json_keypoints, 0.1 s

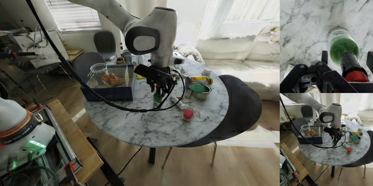R 529 -310 119, -1 0 -100, -2 100 0, 57. Camera 185 -529 494, 51 53 -68, 68 -73 -5
{"arm": {"points": [530.3, -309.8, 238.9, 530.1, -348.4, 118.9, 528.2, -271.1, 119.0]}}

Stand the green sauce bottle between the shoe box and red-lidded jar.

{"arm": {"points": [529.5, -309.1, 289.5, 530.2, -361.9, 169.8, 528.3, -257.6, 169.2]}}
